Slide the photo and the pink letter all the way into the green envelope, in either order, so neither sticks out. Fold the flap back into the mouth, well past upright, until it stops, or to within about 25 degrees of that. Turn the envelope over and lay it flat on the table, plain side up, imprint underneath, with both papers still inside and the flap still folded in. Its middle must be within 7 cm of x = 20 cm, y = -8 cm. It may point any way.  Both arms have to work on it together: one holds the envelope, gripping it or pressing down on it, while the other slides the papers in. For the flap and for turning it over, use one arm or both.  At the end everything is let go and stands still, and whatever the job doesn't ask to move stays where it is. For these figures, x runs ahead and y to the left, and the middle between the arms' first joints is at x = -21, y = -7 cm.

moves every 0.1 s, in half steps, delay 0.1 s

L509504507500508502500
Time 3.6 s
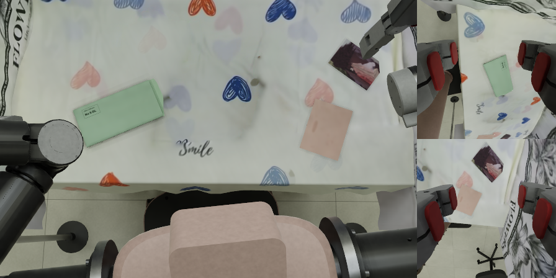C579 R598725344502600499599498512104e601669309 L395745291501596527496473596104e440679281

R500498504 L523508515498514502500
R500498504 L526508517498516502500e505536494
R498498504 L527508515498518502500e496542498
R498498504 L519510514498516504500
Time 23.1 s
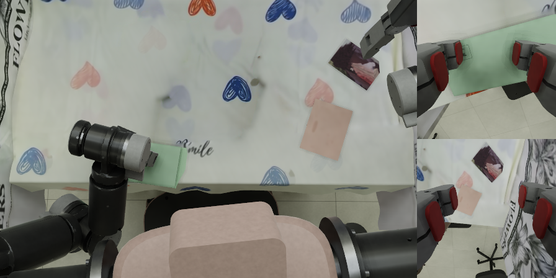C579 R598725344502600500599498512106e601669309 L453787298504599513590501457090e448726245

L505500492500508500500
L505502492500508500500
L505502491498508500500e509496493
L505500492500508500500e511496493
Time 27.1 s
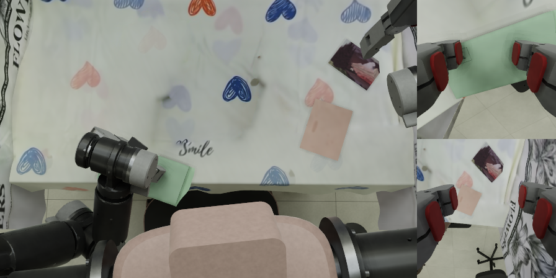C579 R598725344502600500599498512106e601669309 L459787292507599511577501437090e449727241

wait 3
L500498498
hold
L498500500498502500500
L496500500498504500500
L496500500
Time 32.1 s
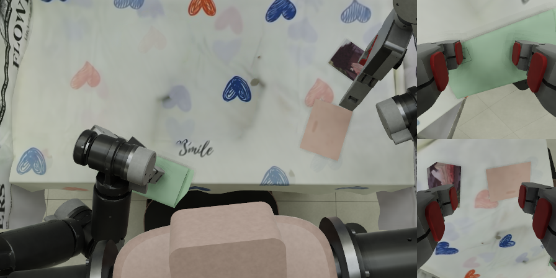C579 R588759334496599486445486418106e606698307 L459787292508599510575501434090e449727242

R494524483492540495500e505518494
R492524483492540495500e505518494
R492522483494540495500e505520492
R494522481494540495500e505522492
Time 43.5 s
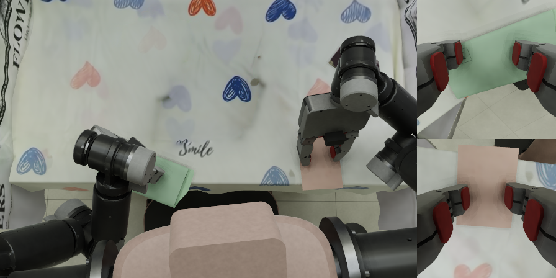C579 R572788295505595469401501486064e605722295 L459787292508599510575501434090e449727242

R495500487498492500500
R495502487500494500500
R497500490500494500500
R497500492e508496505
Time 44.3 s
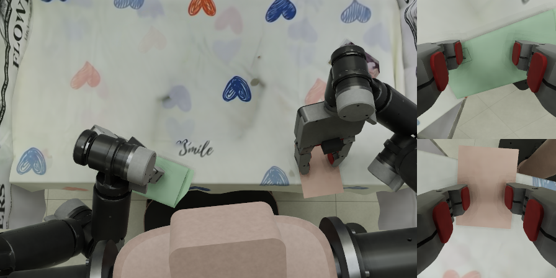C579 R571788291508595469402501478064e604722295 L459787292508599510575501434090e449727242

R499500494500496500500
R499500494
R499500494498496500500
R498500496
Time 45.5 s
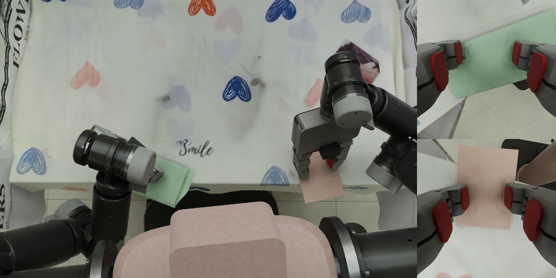C579 R570788288510595469404501472064e603723294 L459787292508599510575501434090e449727242

hold
hold
hold
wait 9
R500468500
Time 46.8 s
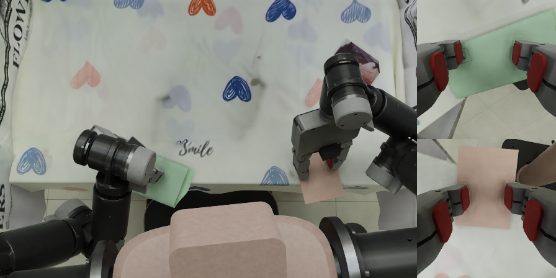C579 R570788288510595469404501472064e602722295 L459787292508599510575501434090e449727242

R500436500
R500458514502496502500
R506488523502494502500e522472521
R511496525502496500500e530472521
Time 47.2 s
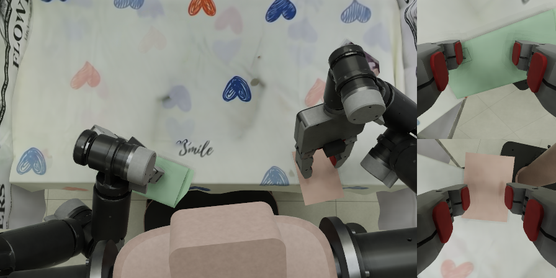C579 R570780289510595469405500470064e601718298 L459787292508599510575501434090e449727242

R515496528504494500500
R511496525504494502500
R509494525502494502500
R508496521
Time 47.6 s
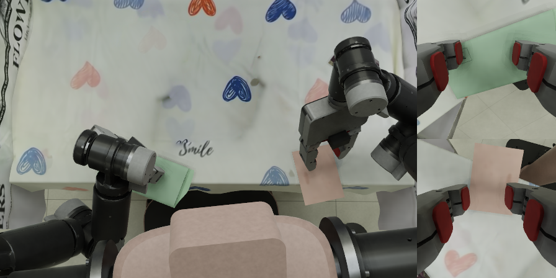C579 R573779295511595472406500465064e605714300 L459787292508599510575501434090e449727242

R508496521502496500500
R509496525502494500500
R509496525502494502500e515480510
R509496525502494502500e517480510
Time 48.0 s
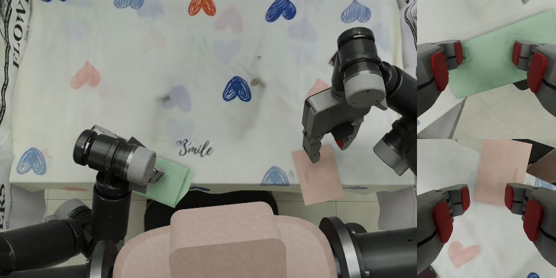C579 R574778300511596473408499461064e606712302 L459787292508599510575501434090e449727242

R511496527504494500500
R511496525504494500500
R508496521
R508496521502496502500
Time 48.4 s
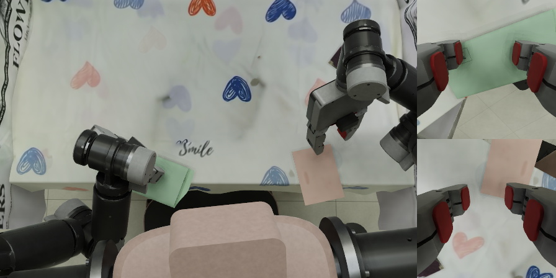C579 R577777305512596475410500457064e608709303 L459787292508599510575501434090e449727242

R510498523502494502500
R511498525502494500500
R509496525502494500500
R509496525502494502500
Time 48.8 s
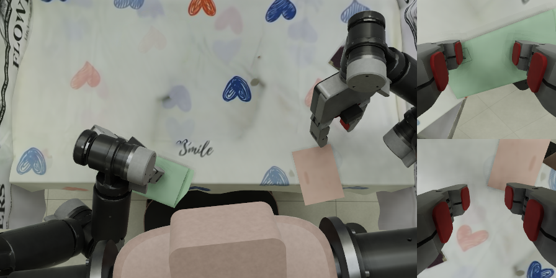C579 R579777310512597477412499452064e610706304 L459787292508599510575501434090e449727242

R509496525502496502500
R508498521502496500500
R508498521502494500496
R509498525502494502500
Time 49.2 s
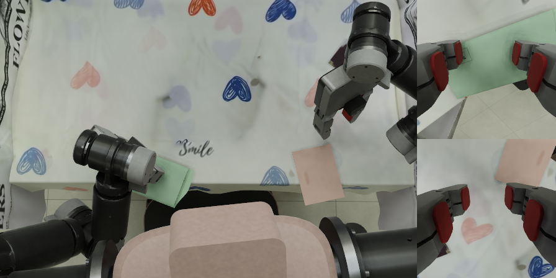C579 R581776315511597479414499449058e611704305 L459787292508599510575501434090e449727242

R511498525502496502500
R511498525504496500500
R509498525504494500500
R509500525502494502500
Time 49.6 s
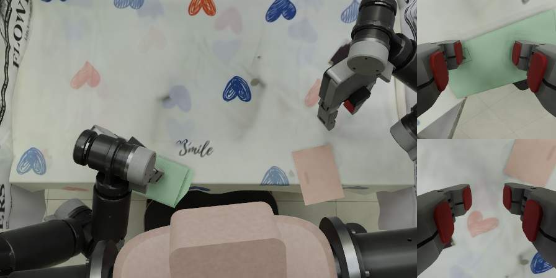C579 R583776321511598482416499445058e612702306 L459787292508599510575501434090e449727242

R508500521502496502500
R508500521502496500500
R509500525502494500500
R511500525502494502500
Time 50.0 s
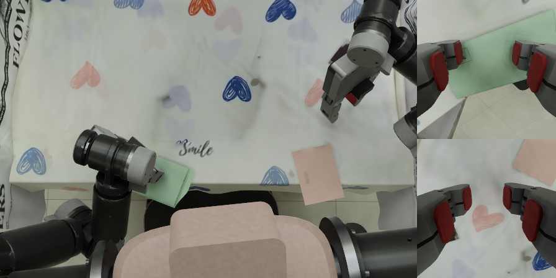C579 R584776326511598483419499441058e613700306 L459787292508599510575501434090e449727242

R511500525502494502500
R511500525502494500500
R509498525502494500500
R508498521
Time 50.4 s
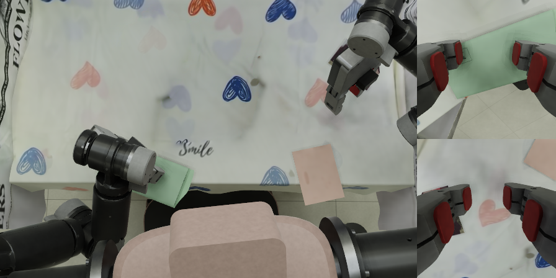C579 R587776331510598485422499437058e614698307 L459787292508599510575501434090e449727242

R510500521502496502500
R510502523502494502500
R509502525502494500500
R509502525504494500500
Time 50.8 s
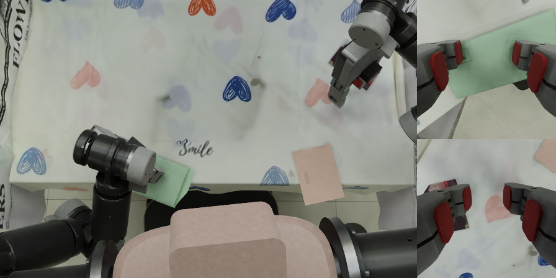C579 R589776336510599487425499434058e615696308 L459787292508599510575501434090e449727242

R511502525504494502500
R511502525502494502500
R508500519
R508500519502496500500
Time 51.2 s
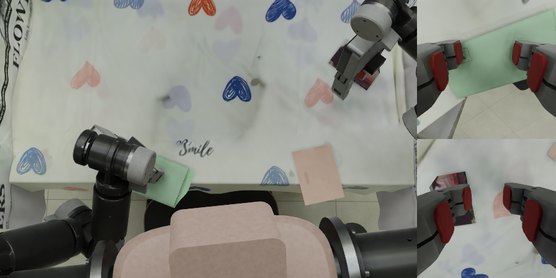C579 R591776341509599489427499432058e615694308 L459787292508599510575501434090e449727242

R509502525502494502500
R511502525502494502500
R511502525502494500500
R509504525502494500500
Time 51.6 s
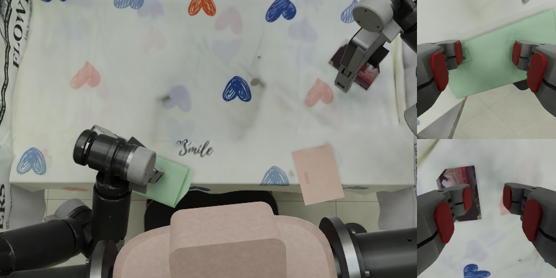C579 R593777347508599491431499428058e615692308 L459787292508599510575501434090e449727242

R508502523502496502500
R508502519502496502500
R507500511
R505500511502498500500
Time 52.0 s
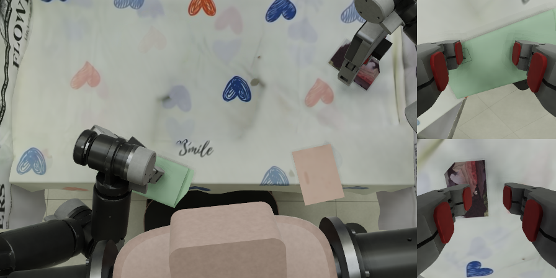C579 R594777351508599492433499426058e615690309 L459787292508599510575501434090e449727242

R504502515502496500500
R506502515
R507502513500498500500
R505502513502496500500
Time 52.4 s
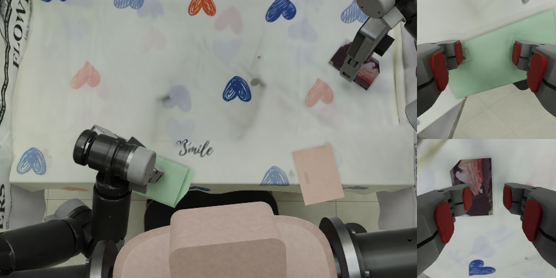C579 R596778354507599493435499424058e615689309 L459787292508599510575501434090e449727242

R503502510
R503502508500498502500
R503500508
R503500508502498500500
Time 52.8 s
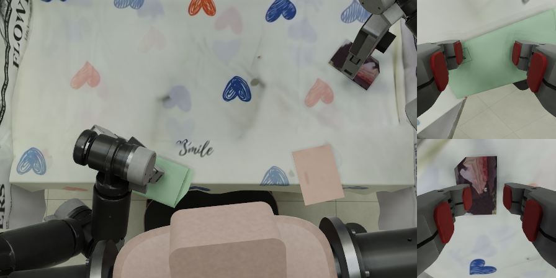C579 R597778356507600494436499423058e614688309 L459787292508599510575501434090e449727242

R503502508
R503502506
R501500506
R501500506500498500500
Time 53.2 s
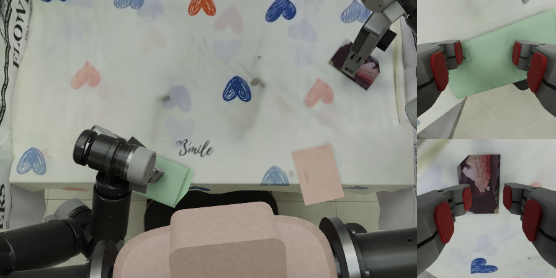C579 R597778357507600494437500423058e614687309 L459787292508599510575501434090e449727242

R502500504
R502500504
R502500504
R502500504502498500500
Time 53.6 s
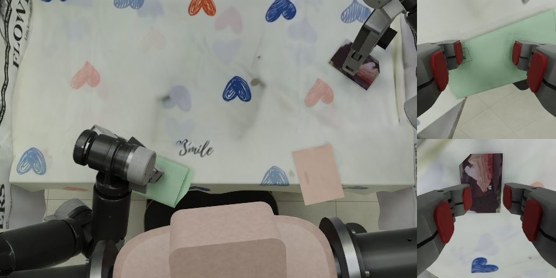C579 R597778358507600494437500422058e613686310 L459787292508599510575501434090e449727242

R501502506
R502502504
R502500502
R502500504500498500500
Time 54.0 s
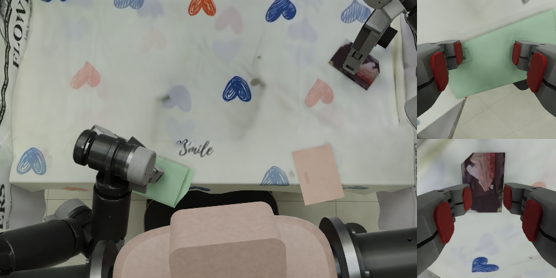C579 R598778359507600495438500421058e613686310 L459787292508599510575501434090e449727242

R503500506
R504502504
R500502502
hold
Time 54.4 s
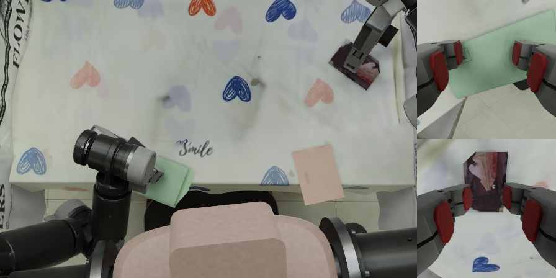C579 R598779360507600495439500421058e613686310 L459787292508599510575501434090e449727242

hold
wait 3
R500504502
R500506502
R500504500
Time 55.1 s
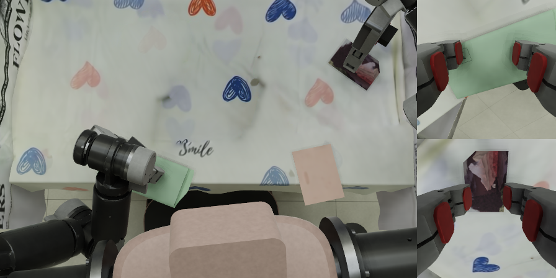C579 R598779360507600496439500421058e613686310 L459787292508599510575501434090e449727242

R500504500
R500504500
R500504500
R500504502
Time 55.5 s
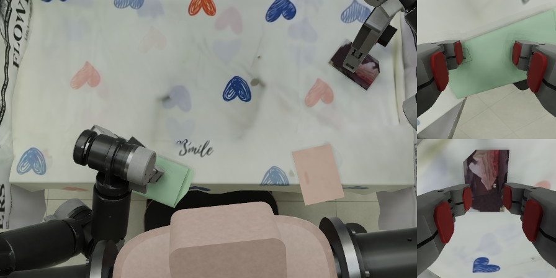C579 R598780360507600496439501421058e612686310 L459787292508599510575501434090e449727242

R500506502
R500506500
hold
R502504500
